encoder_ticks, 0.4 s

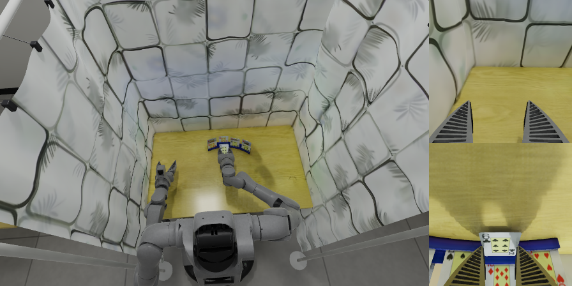R joints -55 -35 -52 -110 -116 21 60, 592 -89 35, 81 0 -59, 0 100 0, 53. L joints 104 16 -6 -140 -24 45 12, 494 273 101, 86 0 -50, 1 -100 1, 89. Camera -147 -12 1447, 49 -1 -87, -6 -100 -3
1426,1652,1461,795,729,2291,2733,53,3231,2229,1977,457,1779,2562,2182,89

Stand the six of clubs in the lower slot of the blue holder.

1415,1658,1467,795,715,2293,2725,66,3231,2229,1977,457,1779,2562,2182,90
